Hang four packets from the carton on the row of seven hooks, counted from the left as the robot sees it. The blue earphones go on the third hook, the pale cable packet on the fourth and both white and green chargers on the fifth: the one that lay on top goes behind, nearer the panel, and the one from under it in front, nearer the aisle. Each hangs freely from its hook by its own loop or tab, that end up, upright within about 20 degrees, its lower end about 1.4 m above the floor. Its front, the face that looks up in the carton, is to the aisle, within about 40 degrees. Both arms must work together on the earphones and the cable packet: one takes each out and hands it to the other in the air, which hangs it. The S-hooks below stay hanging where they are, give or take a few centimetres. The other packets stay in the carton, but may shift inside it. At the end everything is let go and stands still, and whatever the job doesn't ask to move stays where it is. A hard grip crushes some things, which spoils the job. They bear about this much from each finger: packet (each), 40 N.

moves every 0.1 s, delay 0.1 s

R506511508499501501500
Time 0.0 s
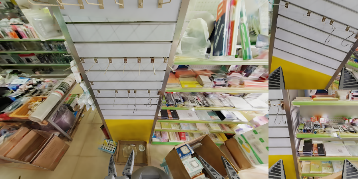C542 R610667287501539592600500498119e586622127 L481663289503537593594468510119e495621127

R511522515498502502500
R518534525497504504500
R521541532496505505500
R524547538495506506500e506555551
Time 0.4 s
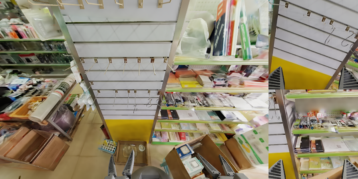C542 R616681294504544590600505493119e587635138 L481663289503537593594468510119e495621127

R526550540494507507500e506551556
R526552540492511507488
R525552539490513508488
R521552537487516509479
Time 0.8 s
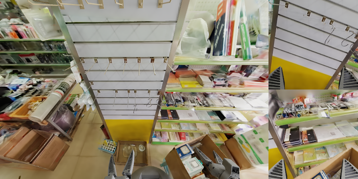C542 R626700306510554584597511481109e587651157 L481663289503537593594468510119e495621127

R521552536485518509485
R517550536486519510477e482515590
R517549536486519510486e487506591
R513548531486519510484
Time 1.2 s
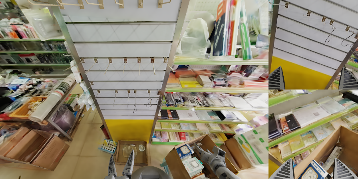C542 R636724317522572566587516453078e580660190 L481663289503537593594468510119e495621127

R506545530487519511491
R496540522490518510494
R490533517492517509500e495485549
R491525511495514508500e502490532
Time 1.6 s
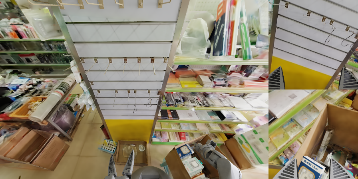C542 R640743323527586544569515429065e575656219 L481663289503537593594468510119e495621127

R498520507496512506500
R499510505498506503500
R495501506e502499504
R499499502
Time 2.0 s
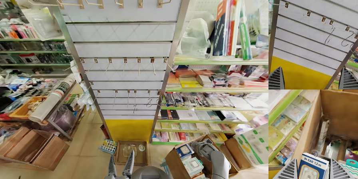C542 R638750326526589537558516420065e576653228 L481663289503537593594468510119e495621127

hold
hold
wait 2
R504509504499505501495
R509518507499509502495
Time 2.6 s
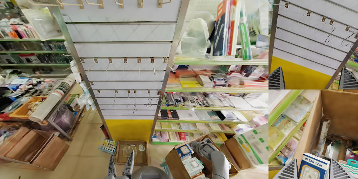C542 R639751325526590536557516419065e577652229 L481663289503537593594468510119e494621127

R513524511499513503492 Le480497496
R516526513498515503492 Le473496496
R515523514499514503492e523491529
R513518515499512503492e525492525
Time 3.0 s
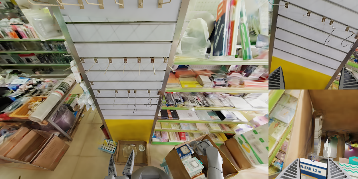C542 R643762328528592529541516410053e581649238 L482663289503536593594468510119e489620126

R514516507499507501492 Le475496497
R510511506500502500495 Le468495497
R506509503
R505508501
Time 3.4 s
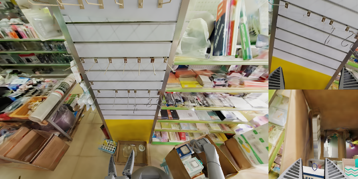C542 R646768331528593526534516407044e588647244 L482663289503536593594468510119e482619125

R503507501 Le480496500
R501507500 Le476495500
R500506500
R500506500
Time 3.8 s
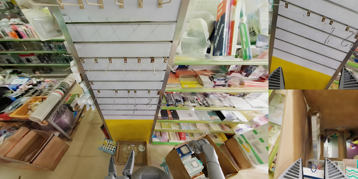C542 R646772330528592526534516407044e590647245 L482663289503537593594468510119e479618125

R500506501
R500506501
R500505502501500500495e505501500 Le486497500
R500504503501500500495e505501500 Le486497501
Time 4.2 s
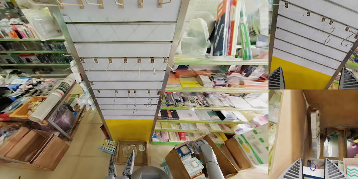C542 R645774331528592526534516407042e591646246 L481663289502537593594468510119e477618125

R501502501500500499492
R501501500500501500492
R500499502500500500492
R500499502500500500492
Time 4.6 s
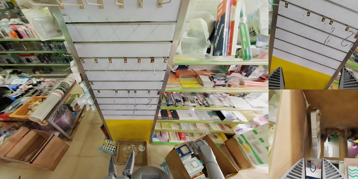C542 R645775331528592526534516407032e592647246 L482663289503537593594468510119e475617125

R501498501500500500492
R501498501500500500492
R500499501500500500492
R499501500500500500492
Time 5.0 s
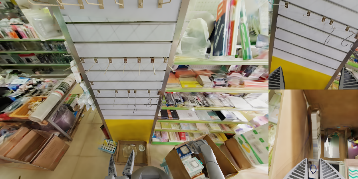C542 R645775331528592526534516407017e592646246 L482663289503537593594468510119e474617125

R499500500500500500492
R500500500500500500493
R500500500500500500495
R500500500500500500495
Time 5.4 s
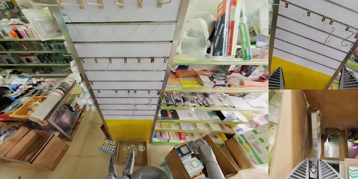C542 R645775331528592526534516407016e591647245 L482663289503537593594468510119e474617125

R503487498501499499506
R507473495501497497500
R507460494502495495500
R505454494504494493500
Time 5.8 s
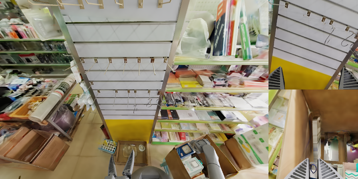C542 R648764331532590529538516409016e587650238 L482663289503537593594468510119e474617125

R503444497506493490500e480518455
R502439498507492488500
R504436498508491486500 Le491498501
R505435499509491486500 Le490498501
